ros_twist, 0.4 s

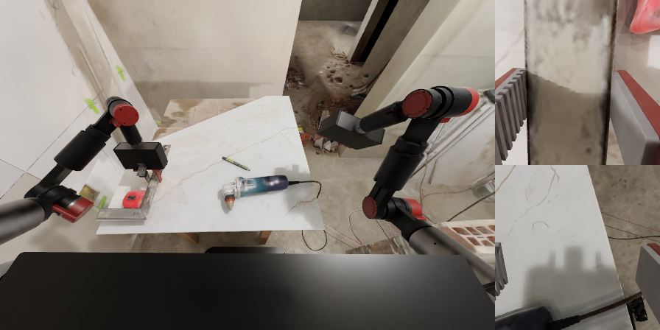R 521 -280 202, 49 13 -86, -23 -94 -27, 60. L 442 366 59, -25 0 -97, -1 100 0, 37. Base. Head 0 56. Camera 110 -2 643, 57 0 -82, 1 -100 1

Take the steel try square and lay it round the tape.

right_twist: {linear: {x: 0.000, y: 0.000, z: 0.000}, angular: {x: 0.00, y: 0.00, z: 0.00}}
right_gripper: {position: 0.060}
left_twist: {linear: {x: -0.005, y: 0.004, z: -0.008}, angular: {x: -0.01, y: 0.01, z: 0.00}}
left_gripper: {position: 0.000}
cmd_vel: {linear: {x: 0.000, y: 0.000}, angular: {z: 0.000}}
head: {pan: 0.00, tilt: 0.00}
